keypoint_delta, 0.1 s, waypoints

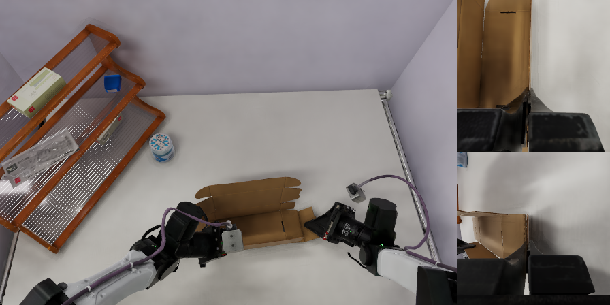R 230 898 253, -60 54 59, 69 72 5, 1. L 12 864 179, 84 54 11, 13 1 -99, 2. Camera 918, 1 89 46, 100 -1 0

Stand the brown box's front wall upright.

R510517500478467496466465496 L496509497495508503495509494
